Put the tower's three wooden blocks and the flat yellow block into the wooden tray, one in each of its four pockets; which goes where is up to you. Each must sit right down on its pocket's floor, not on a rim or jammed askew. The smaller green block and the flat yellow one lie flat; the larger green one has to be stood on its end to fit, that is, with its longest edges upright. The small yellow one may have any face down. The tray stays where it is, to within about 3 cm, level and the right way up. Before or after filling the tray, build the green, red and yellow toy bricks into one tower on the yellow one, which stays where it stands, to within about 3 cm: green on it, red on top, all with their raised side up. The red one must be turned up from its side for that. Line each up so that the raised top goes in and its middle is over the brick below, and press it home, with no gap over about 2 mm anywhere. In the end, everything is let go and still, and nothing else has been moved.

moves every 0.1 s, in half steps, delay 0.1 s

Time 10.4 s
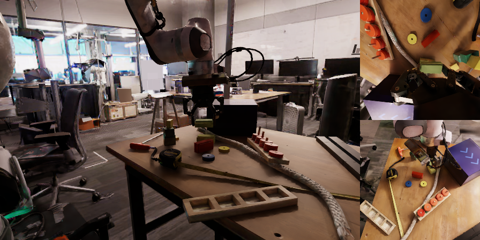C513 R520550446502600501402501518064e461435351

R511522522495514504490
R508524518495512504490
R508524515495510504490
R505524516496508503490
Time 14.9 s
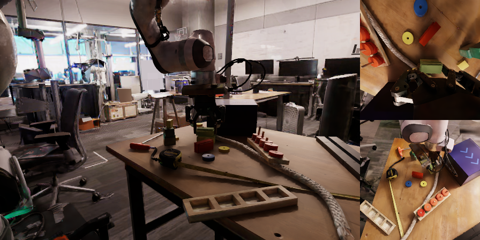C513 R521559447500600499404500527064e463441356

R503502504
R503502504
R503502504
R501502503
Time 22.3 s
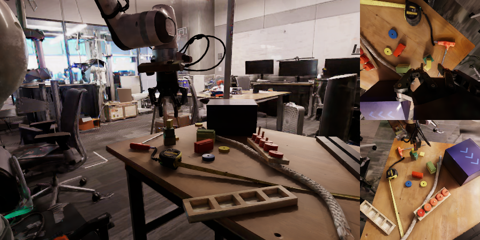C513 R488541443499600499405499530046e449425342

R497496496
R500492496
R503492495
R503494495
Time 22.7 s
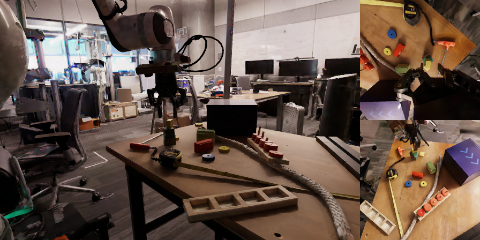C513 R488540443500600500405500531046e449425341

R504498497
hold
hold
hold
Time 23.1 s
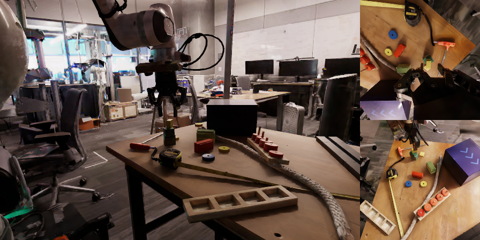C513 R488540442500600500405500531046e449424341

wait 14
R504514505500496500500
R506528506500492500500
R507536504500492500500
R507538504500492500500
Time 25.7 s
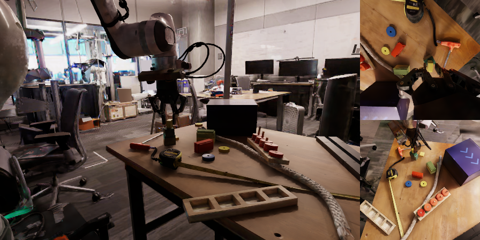C513 R489546443501600499404501527029e450426344

hold
hold
R496500500
R495500502
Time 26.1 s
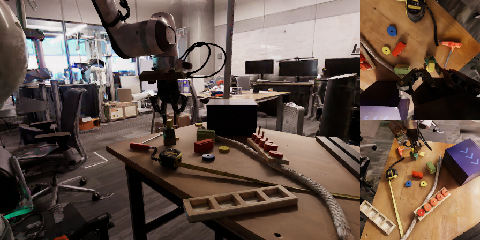C513 R489546443501600500404501526029e450426344

R496500500
R496500500501500503471
R498500499502502501471
R498500499500502500474
R496500498500502500484
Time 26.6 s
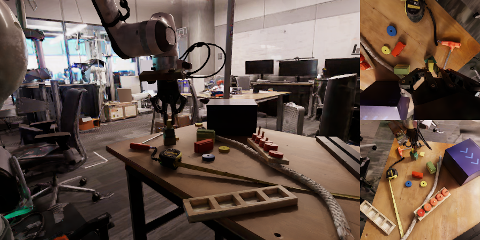C513 R489546443500600500404501526015e450426344

R496500498499502502485
R496500498499502502485
R496500498499502502485
hold
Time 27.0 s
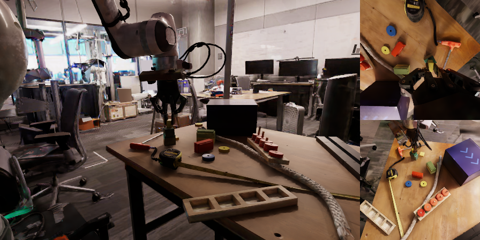C513 R489546443500600500404500527015e450426343

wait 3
R499476497
R499452497500504500490
R508444468500514500490
R516444441498524499490
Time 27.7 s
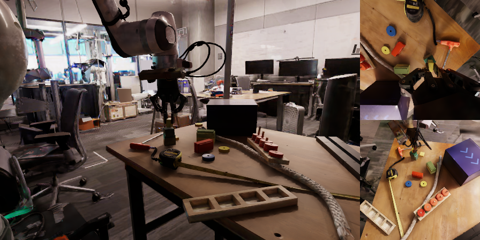C513 R489543443500600501404500529015e450425342

R519456426498528499490
R524476409498528499490
R524492397498528499490
R526500389498528499490
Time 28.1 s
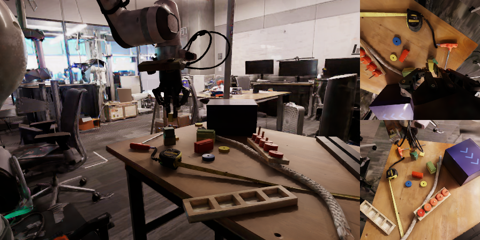C513 R493539434499600500409499542015e449422335

R520500413499522497490
R521502418502522496490
R522502417503522495490
R528504406503524495490
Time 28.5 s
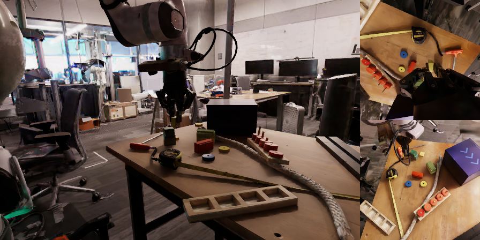C513 R495540421498600498415499553015e449418328

R526502423503520495490
R527500421503520495490
R527500417504522493490
R530504407502524492490
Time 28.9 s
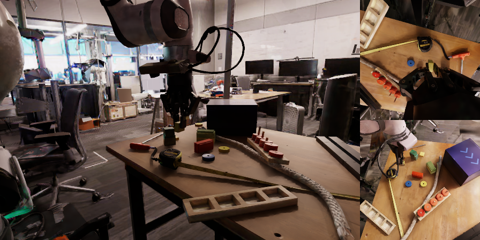C513 R499542410497600499422499563015e449416322

R525502425502518492490
R524500422503520495490
R526500418503522495490
R531502408503524495490
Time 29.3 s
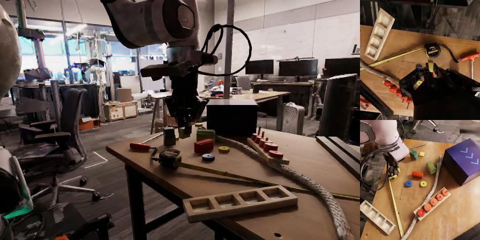C513 R502543399497600498430499571015e448414316

R526500426504518493490
R526502423504520493490
R523502419504522493490
R526504410501524494490
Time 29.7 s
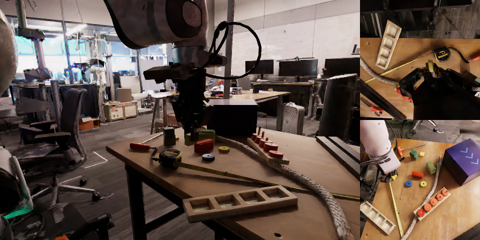C513 R506545388498600499439499579015e448413310

R523502428503518495490
R524500426503520495490
R526502423503522495490
R530504411503524495490
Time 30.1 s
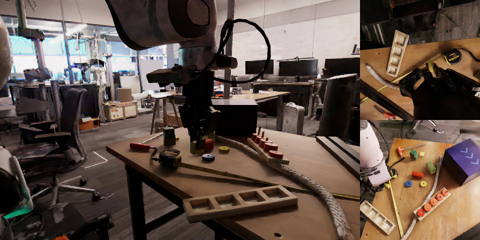C513 R509546376497600499448500586015e447413305

R523502428504518493490
R524502426504520493490
R523502424503522495490
R527504412501524494490
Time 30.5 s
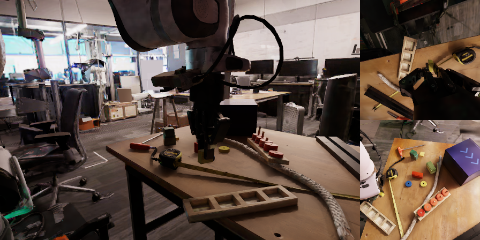C513 R513547365497600499459500591015e446412300

R524502431501518494490
R522504434503518495490
R518506441503518495490
R520508442503516495490
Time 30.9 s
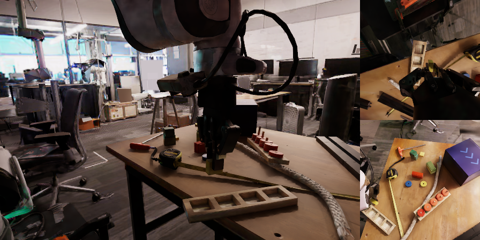C513 R516549354497600499469500595015e445412296

R520508447501514494490
R517506457501512494490
R512502470501508494490
R509506480501506494490
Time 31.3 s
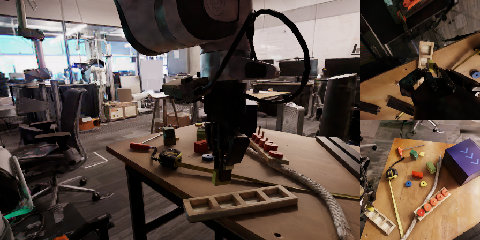C513 R518551348497600499476500597015e445412295

R507510488501504494490
R507514490501504494490
R507518490501504494490
R510520490501502494490
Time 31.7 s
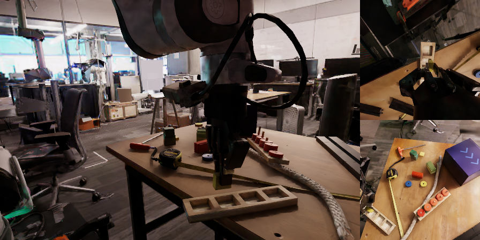C513 R518552347498600500478500598015e445412295

R511524488500502496490
R512518491
R511512492
R512508495
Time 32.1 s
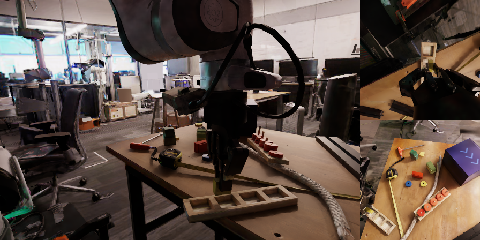C513 R518554346498600500479500598015e446412296

R512504495
R512504495
R512504495
R509504496
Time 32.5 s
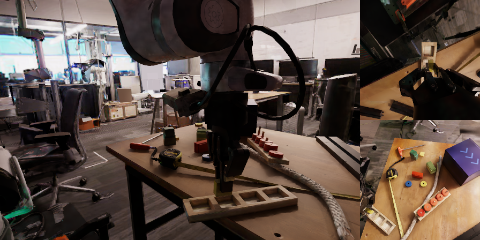C513 R518554346499600500480500598015e446412296

R506504497
hold
hold
hold
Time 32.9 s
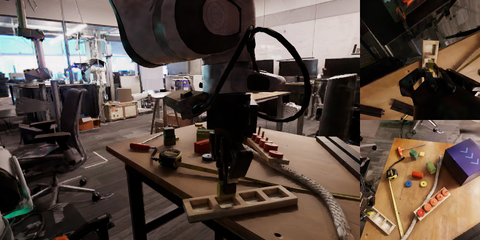C513 R519555345500600500479500598015e446412296

hold
hold
hold
hold
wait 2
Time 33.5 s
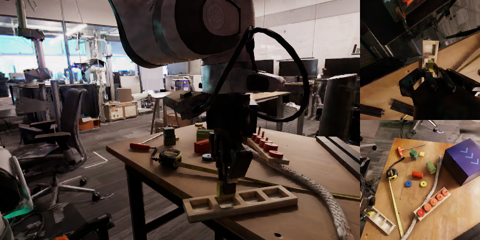C513 R519555345500600500479500598015e447412297

hold
R502508501
R504516502
R504522500500502500490
R504518500
R502514501
R501508503
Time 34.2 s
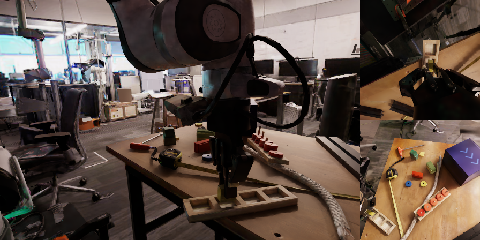C513 R520557345500600499479501598015e448413298

R501504503
hold
hold
R500506504
R500512504
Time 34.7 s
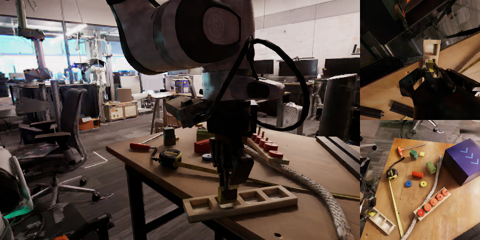C513 R520558345500600500480501598015e449413299

R501518503
R501522503
R500518500
R500512500
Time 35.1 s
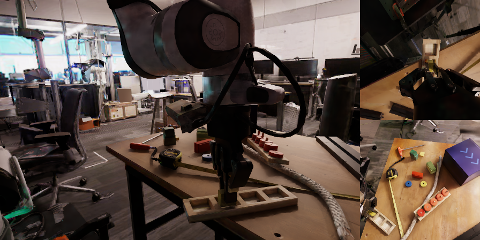C513 R520560345500600500481500598015e450413301

R500506500
hold
hold
R500502500502498501514
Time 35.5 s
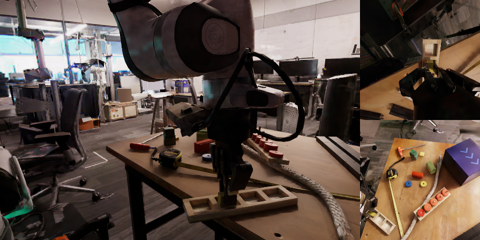C513 R520561345500600500481500598015e451413302

R500502500500498500513
R500502500500498500513
R500502500500498500505
hold
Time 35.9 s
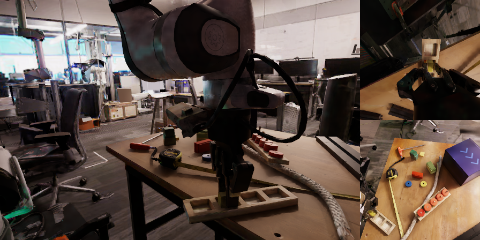C513 R520561345500600500480500598028e451413302

hold
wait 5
R498478499
R498456499
R491432520
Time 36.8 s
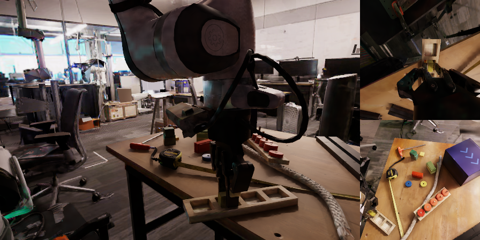C513 R520560346500600500480500598028e450413301

R483410543
R473420567497498501526
R465438581497498501526
R462460587496498500523
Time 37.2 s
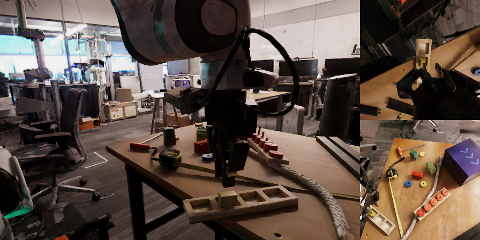C513 R518552354500600502477498597040e447412298

R469474565495500502514
R471480566495502502506
R474482570495502502500
R473484581495502502500
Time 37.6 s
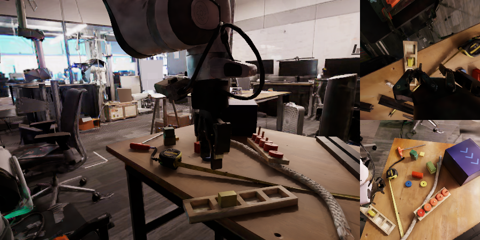C513 R513549365501600502475498597054e446412300

R477486565495502502500
R476486569494502503500
R475486573494502503500
R473484583494502503500
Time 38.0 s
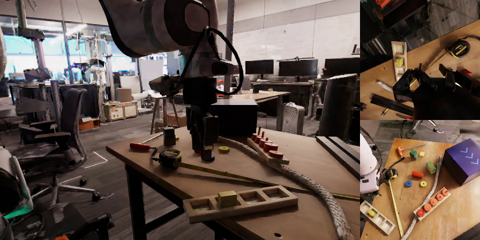C513 R509549376501600503474498596054e447413305

R477486567495504502500
R475486571493504501500
R475486573493502501500
R471484584494502503500
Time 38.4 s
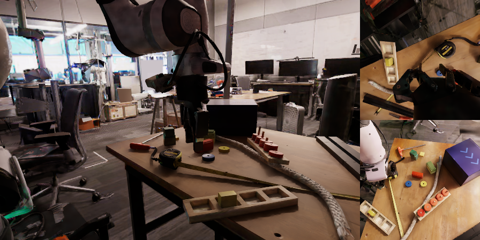C513 R506548388501600503472498596054e448413311

R476486569494502503500
R477486572494502503500
R475486575493502501500
R472484585493502501500
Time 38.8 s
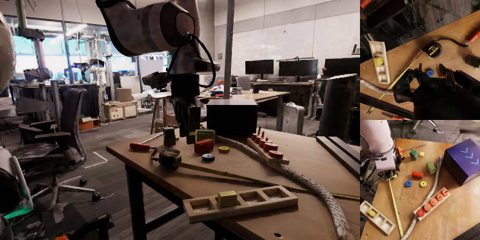C513 R502547399501600503471498596054e448415317

R474486570495504502500
R475486573495504502500
R474486574495504502500
R471484584495502502500
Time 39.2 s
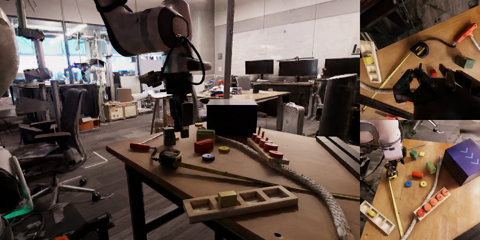C513 R498547410501600503470498595054e449417323

R475484571494502503500
R474486574492502502500
R474484577492504502500
R471484587495502502500
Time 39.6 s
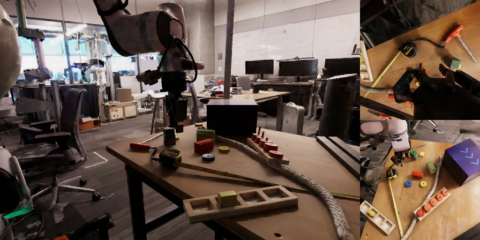C513 R495546421501600502468498595054e450419329

R475484571495504502500
R475486568495504502500
R478486563493504501500
R478486561495504502500
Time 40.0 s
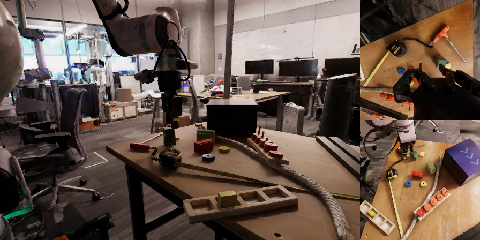C513 R491545432501600502467498594054e450422336

R480486555495504502500
R484486546495504502500
R487486532495504502500
R490492522495504502500
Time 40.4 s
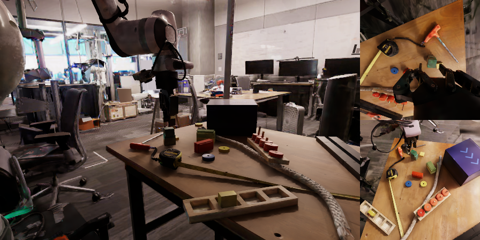C513 R489546440501600502466498594054e450425340

R492496514495504502500
R493500510495506502500
R492502507495506502500
R491502509495506502500
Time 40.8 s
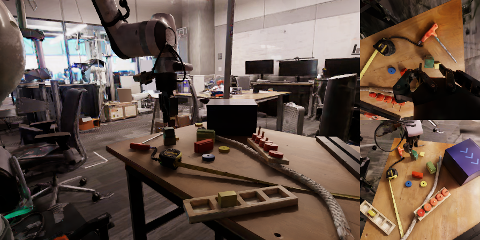C513 R488547441501600502466498594054e451426343

R491502509495504502500
R491496509497504501500
R492492507497504501500
R494486506
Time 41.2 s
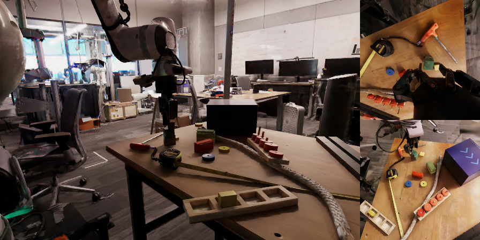C513 R488550442500600501466499594054e451427344

R495484504
R495484504497506501500
R495484504497506501500
R495486502
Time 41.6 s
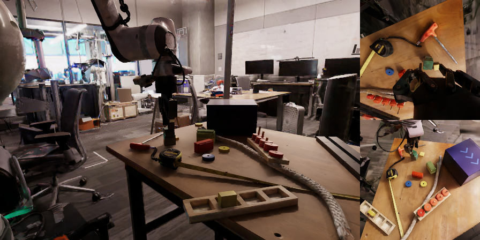C513 R488549443500600501467499594054e451427344

R496490498
R500494496
R503498495
R503498495
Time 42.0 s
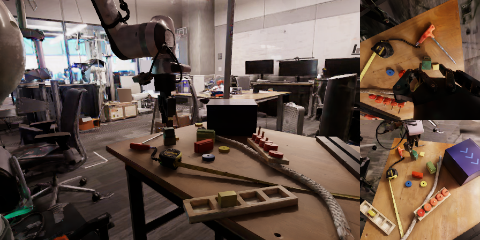C513 R487548443500600500468500595054e451427344

R503500495
hold
hold
hold
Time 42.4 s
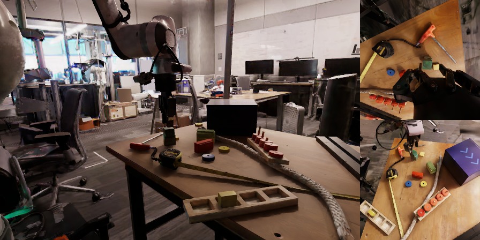C513 R487548443499600500469500595054e451427344

R505510491
R507522483
R507532483
R506536489
R505530498
R505520503
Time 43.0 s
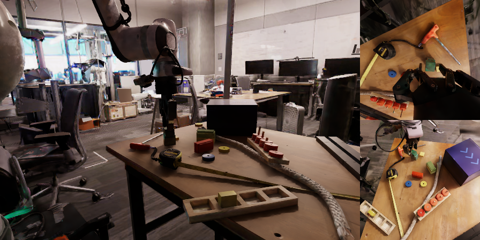C513 R487551440499600497469502595054e451428345

R506514506506498497500
R506508506506498497500
R506508506506498497490
R504508505505498498490
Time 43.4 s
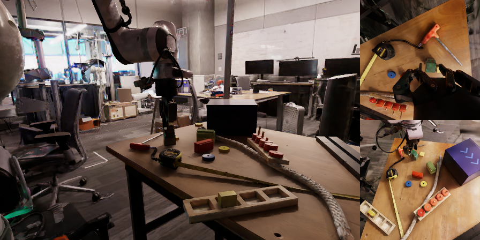C513 R488552440499600498469501595052e452428345

R504508502504498497493
R502504501
hold
hold
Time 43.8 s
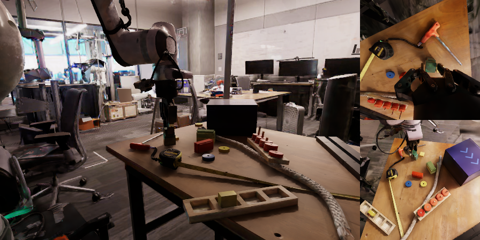C513 R488553441500600500469500595044e452428345

hold
hold
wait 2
R500498500500498500460
R500498500500498500460
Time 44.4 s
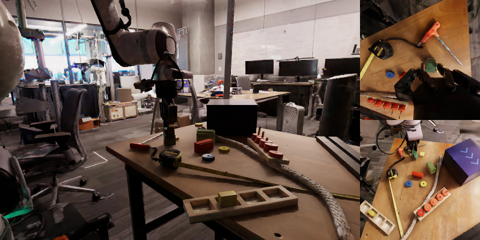C513 R488553441500600500468500595041e452428345

R500498500500500500460
R500498500500500500469
R500498500500500500469
R500498500500500500469
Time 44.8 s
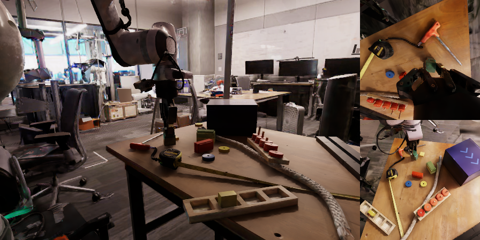C513 R488553441500600500468500595031e451428345

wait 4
R500474500
R500450500
R513430471500502500490
R526420439497504501490
R535442410495504502490
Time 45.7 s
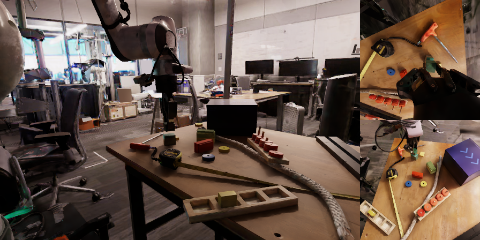C513 R490546440501600502468498595031e451425341

R537468393495504502490
R536492387495504502490
R524504409
R524508413
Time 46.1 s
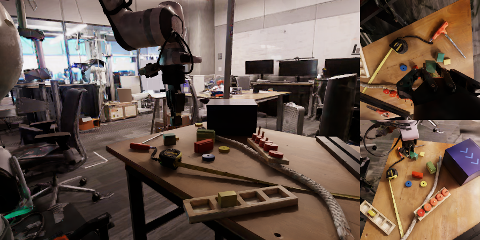C513 R496542427500600500471500596031e450421333

R527508417500502500490
R535508410
R529504425
R530502423502502501490
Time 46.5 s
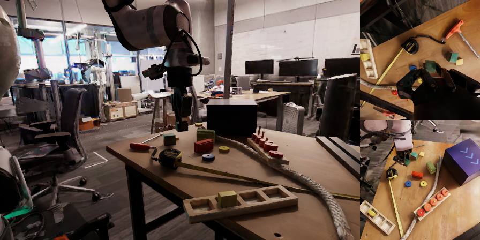C513 R501543415500600499471501596031e450418327

R531502421
R536504412503504499490
R530502428
R529502425
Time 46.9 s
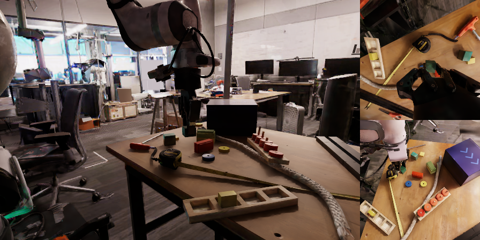C513 R506544404500600499473501596031e450416322

R530502423
R535504414503502499490
R530502428
R531502426
